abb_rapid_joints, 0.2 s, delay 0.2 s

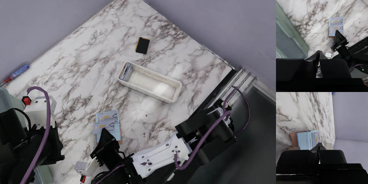R joints 72 123 76 -6 63 -26, 285 55 71, 93 -2 -37, 35 -27 90, 1. L joints -25 98 108 -76 6 14, 320 152 243, 32 -26 -91, -64 -77 -1, 0. Camera 149 3 752, 21 -22 -95, -72 -69 0
T_ROB_R: MoveAbsJ [71.7,123.0,76.2,-6.0,63.3,-25.6], vmax, fine, tool0;
T_ROB_R: g_MoveTo 0.6;
T_ROB_L: MoveAbsJ [-24.7,97.6,108.2,-75.8,6.4,13.9], vmax, fine, tool0;
T_ROB_L: g_MoveTo 0.0;

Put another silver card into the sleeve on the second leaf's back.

T_ROB_R: MoveAbsJ [71.9,124.1,74.2,-2.0,62.4,-25.2], vmax, fine, tool0;
T_ROB_R: g_MoveTo 0.0;
T_ROB_L: g_MoveTo 0.2;
